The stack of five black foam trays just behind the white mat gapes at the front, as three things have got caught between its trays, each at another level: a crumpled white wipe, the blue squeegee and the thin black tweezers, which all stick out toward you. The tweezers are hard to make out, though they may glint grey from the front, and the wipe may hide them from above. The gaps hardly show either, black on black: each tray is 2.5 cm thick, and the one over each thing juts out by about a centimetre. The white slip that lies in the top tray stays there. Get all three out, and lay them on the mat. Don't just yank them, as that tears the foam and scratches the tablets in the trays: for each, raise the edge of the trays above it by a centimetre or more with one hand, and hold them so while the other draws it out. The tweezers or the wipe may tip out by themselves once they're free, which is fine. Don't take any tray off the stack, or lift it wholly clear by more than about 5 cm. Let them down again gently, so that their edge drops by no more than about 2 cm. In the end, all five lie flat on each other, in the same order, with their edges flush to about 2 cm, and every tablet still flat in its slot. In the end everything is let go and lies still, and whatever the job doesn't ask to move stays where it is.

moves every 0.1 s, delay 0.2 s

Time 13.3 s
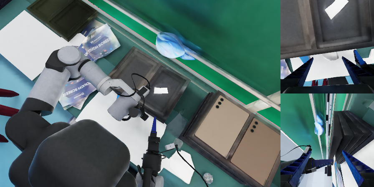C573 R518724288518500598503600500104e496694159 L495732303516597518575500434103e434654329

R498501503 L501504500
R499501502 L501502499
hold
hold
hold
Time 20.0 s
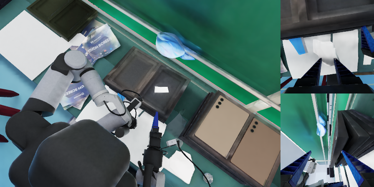C573 R520717293518500598500600500104e498694160 L486737289518596521576500435042e437658327

R500506500 L497509488
R500505500 L497507491e509498497
R500505500 L497508493e508497497
R500506500 L499510493
R500507500 L499512492
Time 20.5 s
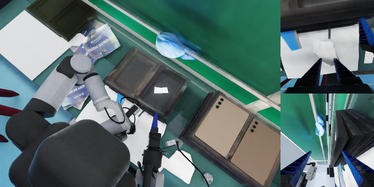C573 R519721292518500598499600500104e497695161 L484741283518596521576500434042e440661324

R501506500 L499513492
R501506500 L499513492
R501504500 L499509495
R501503500 L499509497
R501504500 L500512497e504503497
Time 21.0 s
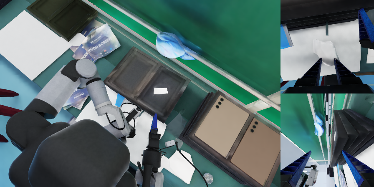C573 R519723292518500598499600500104e497695161 L484747280518596521575500434042e442664322

R501505500 L499514496e504504496
R501504500 L500512498
R501504500 L500512498
R501504500 L500511498
R501503500 L500508498
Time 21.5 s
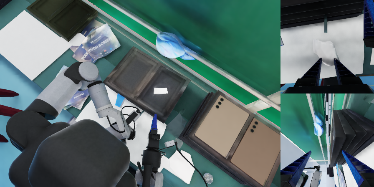C573 R519725291518500598499600500104e496696162 L484753279518596521575500434042e443666321

R501505500 L500507498
R501507500 L500508498
R501508500 L500508498
R501506501 L500507498
R501506501 L500506499
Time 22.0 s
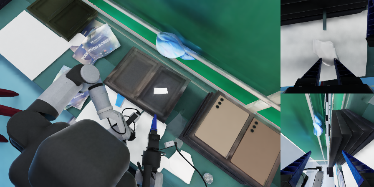C573 R519727291518500598499600500104e496696163 L484757278518596521575500434042e443669319

R502506500 L500505499
R502506500 L500505499
R501505501 L500505498
R501504501 L500505499
R501504500 L501504499
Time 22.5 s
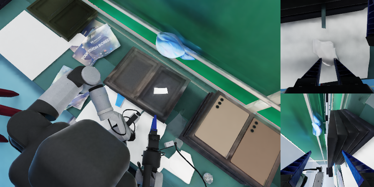C573 R519729291518500598499600500104e496697164 L484759277518596521575500434042e443671318

R501504500 L500504499
R501505500e506501502 L500504498e496508497
R502505501e506501502 L500505499e496508497
R499505501 L501504499
R500505500 L501504499
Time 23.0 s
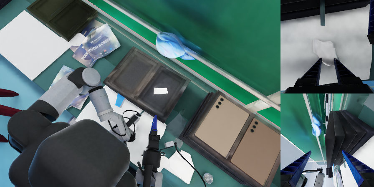C573 R520731291518500598500600500104e497697164 L483761277518596521576500434042e443672318

R500505500 L500504498
R500504501 L500504499
R500502501 L500502500
hold
hold
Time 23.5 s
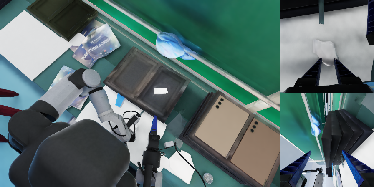C573 R519733291518500598500600500104e497697165 L484763276518596521576500435042e443674317

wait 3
L500500500500500500537
L500500500500500500537
L500479511500500500530
L500459522500500500510
L496457530502496498500
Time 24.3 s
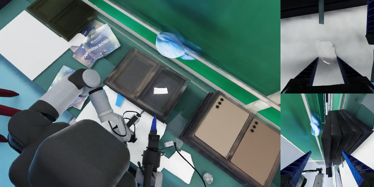C573 R519733291518500598500600500104e497698165 L483758279517596520576501435077e440670320

L487466531503493497500e475482520
L483477531503493498500e472487517
L485483528502493498500
L485485528502493498500
L486486529503493498500
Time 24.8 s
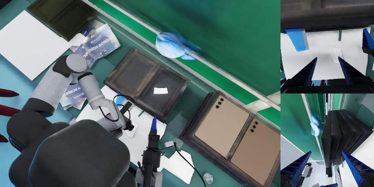C573 R519733291518500598500600500104e497698165 L476744295518595527583501444077e429660329

L488488528503493498500
L490489525502494498500
L493491518501495499500
L497500514
L501506513
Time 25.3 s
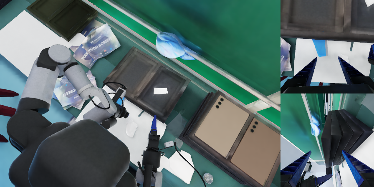C573 R519733291518500598500600500104e497698165 L471739307516593532588501453077e419655333

L500507513501498500500
L500506510
L500505508
L500504507
L500504506
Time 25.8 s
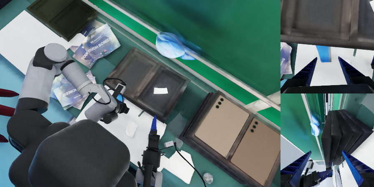C573 R519733291518500598500600500104e497698165 L472741312517593533589500454077e416654333

L499504506501499499500
L499503507
L499503505
L500502504
hold
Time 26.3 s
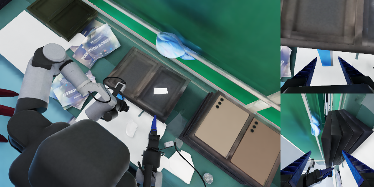C573 R519733291518500598500600500104e497698165 L472743315517593533589500455077e415654333

hold
hold
R501500501 L499501501500499500491
R502500503 L499502501500499500491
R503500504 L499502501500500500495
R503501503 L499503501
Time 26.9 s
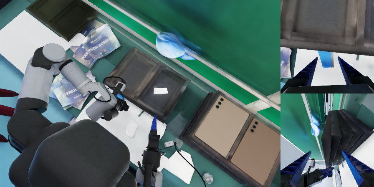C573 R520733292518500598500600500104e497698165 L472744315517593534589500455069e414654333

R502501502 L499503501
R502501502 L499501501
R502501502
R502501502
R502501502
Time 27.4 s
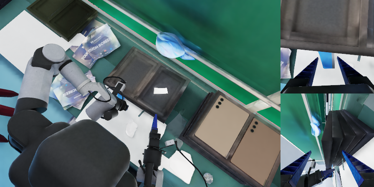C573 R521733293518500598501600500104e498698166 L471745316517593534589500455069e414655333

R502501502
R502501502
R502501502
R500500500
R500500500
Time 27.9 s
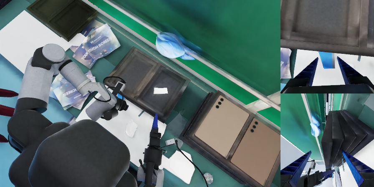C573 R521733294518500598501600500104e499699167 L471745316517593534589500455069e414655333

hold
hold
R500499499 L500500500500500500460
R499498499 L500500500500500500460
R499494499 L500500500500500500460
R500493499 L500500500500500500460
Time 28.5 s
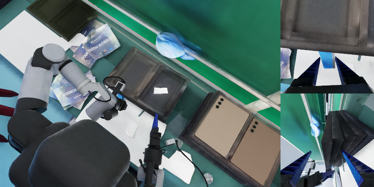C573 R521732294518500598501600500104e499699167 L471745316517593534589500455047e414655333

R499493499 L500500500500500500460
R499494500 L500500500500500500460
R499494501
R499494502
R499492502
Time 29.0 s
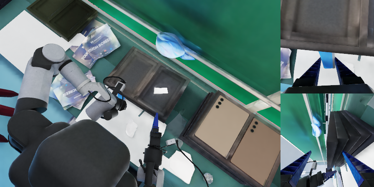C573 R521730294518501598500600499104e499698165 L471745316517593534589500455047e414655333

R499491502
R499491503
R499492503
R499491502
R499490502
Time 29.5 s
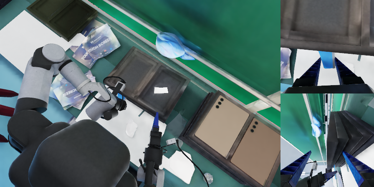C573 R522728294519502598500600498104e499698165 L471745316517593534589500455047e414655333

R498491502
R498491501
R499491501
R499491501
R499492501
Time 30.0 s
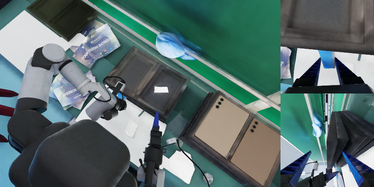C573 R522726295519501598500600499104e499697164 L471745316517593534589500455047e414655333

R499492501
R499493501
R499494501
R499495501
R499496501
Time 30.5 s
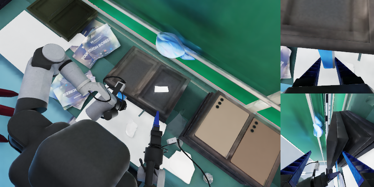C573 R522724295519501598500600499104e500697164 L471745316517593534589500455047e414655333

R499496500
R499496500
R499496501
R499497501
R499498500
hold
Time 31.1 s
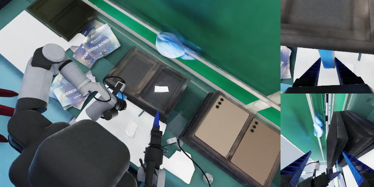C573 R522723295518501598500600499104e500697164 L471745316517593534589500455047e413654333

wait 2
L495499497500503500490
L490498494500506500490
L487498492500507500490
L490499494500505500490
L490500495500508500490
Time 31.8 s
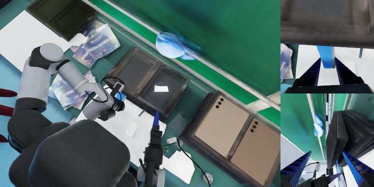C573 R521723295518500598500600500104e500697164 L468744314520592533586500448047e410653333

L488499495501513500490
L489500496500509500490
L490500496499510500490
L488499497500515500490
L490500498500509500490
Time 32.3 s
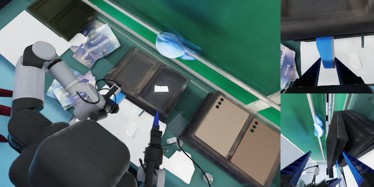C573 R521723295518500598500600500104e500697164 L463743312527592528573500432047e402650333

L490500497500509500490e481497497
L489500496500515499490e474493495
L490500497500509499490
L490500497500509500490
L488499496500514500490
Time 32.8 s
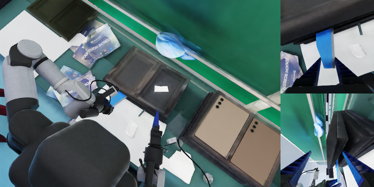C573 R521723295518500598500600500104e500697164 L457743311532592523558500418047e392645332

L490500499500509500490
L491500498500509500490
L488499497500514500490
L490499499500509500490e480495491
L491500498500509499490e481496491
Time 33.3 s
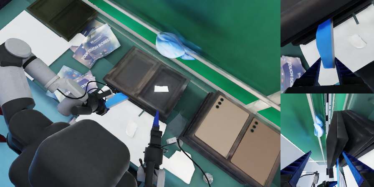C573 R521723295518500598500600500104e500697164 L452743310536592515540500408047e384641329

L489500497500514499490
L490500499500509500490
L491500500501509500490
L488499498501514500490
L490500500500508500490
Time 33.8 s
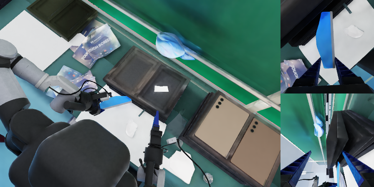C573 R521723295518500598500600500104e500697164 L448743308540591508520500402047e376636325

R500504500 L492504500e490501493
R500508499 L490507499e490505493
R500511498 L487508499
R500511498 L488508498
R500507499 L492505499
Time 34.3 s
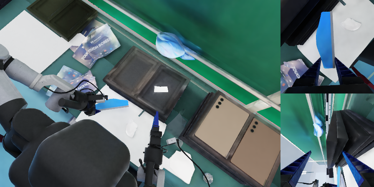C573 R521726294518500598500600500104e499697164 L442745308541591505513500401047e371635322

R501507499 L493507499
R501509499 L493511500
R501512499 L491513499
R501511499 L492511498
R501509498 L495512499
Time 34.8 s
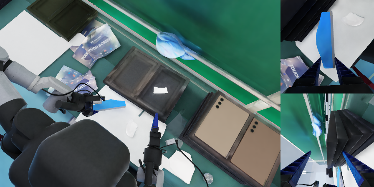C573 R521730294518500598500600500104e499698165 L439749308541591505513500401047e370636321

R501507498 L497512499
R501507498 L497511500
R501507499 L498510500
R500508499 L498510500
R500507499 L499508500
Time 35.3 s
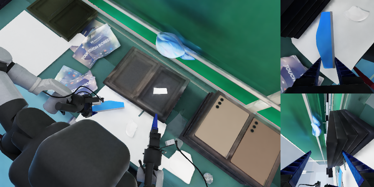C573 R520732293518499598500600501104e499698166 L437755308540591505513500401047e370640321

R501509499e505501501 L499507500
R501510499e506501502 L499506500e497507498
R499512499 L499505500e497507497
R499511499 L500505500
R500510499 L501505500
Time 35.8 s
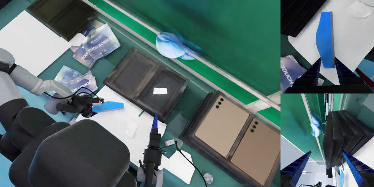C573 R521734293518499598500600501104e499699167 L436758308540591505513500401047e370642321

R500508500 L500504500
R500508500 L500503500
R500508500 L500504500
R500509499 L501504500
R500509499 L500504500
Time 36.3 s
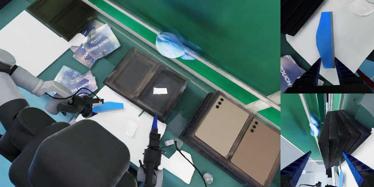C573 R521737293518499598500600501104e500699168 L435760308540591505513500401047e370644321

R500509500 L500503500
R500508500 L500503500
R500508500 L501504500
R500508499 L500504500
R500508499 L500504500
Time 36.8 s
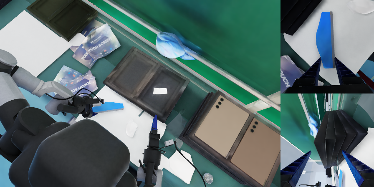C573 R520739293518499598500600501104e500700169 L435762308540591505513500401047e370645321

R500507500 L500502500
R500505500e505500501
R500504500e505500500
R499505499
R500505499
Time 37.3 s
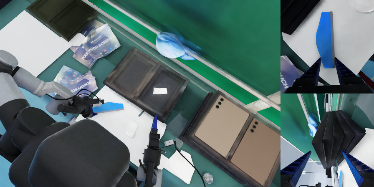C573 R521739293518499598500600501104e500700170 L435763308540591505513500401047e370646321

R500505499
R500503499
R500502500
hold
hold
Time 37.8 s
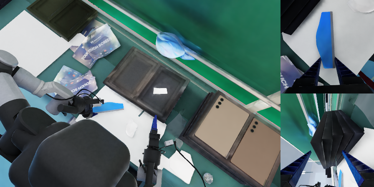C573 R521740293518500598500600500104e501700170 L435763308540591505513500401047e370646321

hold
L501500500500500500522
L501500500500500500522
L513482498500500500517
L525464496
L534468494501497499500
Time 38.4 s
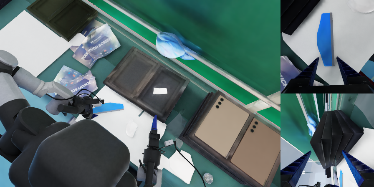C573 R521740293518500598500600500104e501700170 L438758307539592505514499401067e372647322

L535480494501493499500
L531487491500493498500
L531491492500492498500
L534494492500490499500
L537494492501490498500
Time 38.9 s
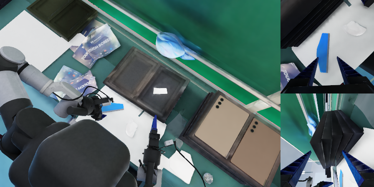C573 R521740293518500598500600500104e501700170 L452750305539591511527500404067e380651326

L535494492501490498500e529537500
L534495492501490499500e531537497
L534496492500489499500
L535496492500489498500
L535495494501489498500
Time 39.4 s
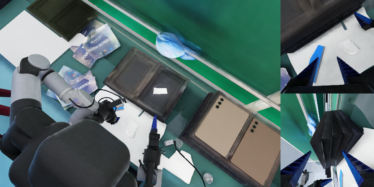C573 R521740293518500598500600500104e501700170 L471748300538590520545500411067e397668326

L534496494501489499500
L534496494501489499500
L533496494501489499500
L529496495501491499500
L520497497501494500500
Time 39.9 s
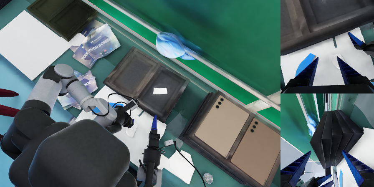C573 R521740293518500598500600500104e501700170 L490746296535589530564500424067e418680321

L514504501500496500500
L512509504
L509509505
L507507504501499500500e508496501
L506505503e509494502
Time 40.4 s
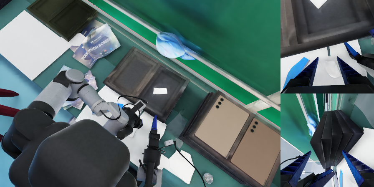C573 R521740293518500598500600500104e501700170 L497748297534589532569500427067e426682318

L505504502
L505504501
L504505501500499500500
L504505501
L504504501
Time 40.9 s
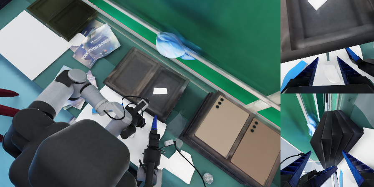C573 R520740293518500598500600500104e501700170 L500750298534588533570500428067e429681318

L502502500e505496502
Le504496502
hold
hold
hold
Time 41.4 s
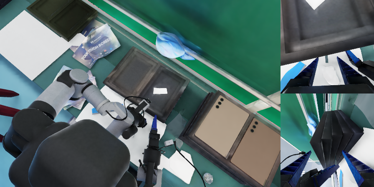C573 R520740293518500598500600500104e501700170 L501751298534588533570500429067e430681318

R501500501 L499501502500500501464
R502500502 L500502503500500501464
R502500502 L501502503500500500478
R503500503 L501502503500500500495
R503500503 L500502504
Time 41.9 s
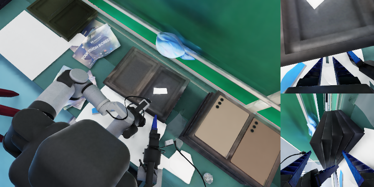C573 R521740294518500598500600500104e501700170 L501752298533588532570500428032e430680318

R502500503 L500502503
R502500502 L500502501
R503500502
R503500502
R503500502 Le503495503
